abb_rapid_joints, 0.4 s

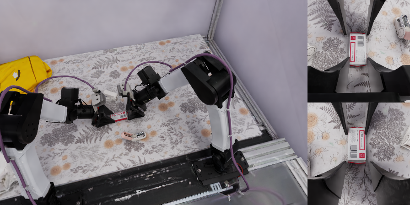R joints 27 114 60 -2 -49 -47, 318 -13 21, -1 84 -54, 100 1 -1, 51. L joints -18 113 48 17 63 43, 315 60 24, 1 -93 -36, -100 -2 2, 37. Camera -194 5 795, 56 -15 -81, -25 -97 0
T_ROB_R: MoveAbsJ [27.4,114.3,59.9,-1.8,-48.9,-46.9], vmax, fine, tool0;
T_ROB_R: g_MoveTo 51.2;
T_ROB_L: MoveAbsJ [-18.3,113.1,47.6,16.9,63.2,42.6], vmax, fine, tool0;
T_ROB_L: g_MoveTo 36.6;

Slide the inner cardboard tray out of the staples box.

T_ROB_R: g_MoveTo 41.3;
T_ROB_L: g_MoveTo 33.8;
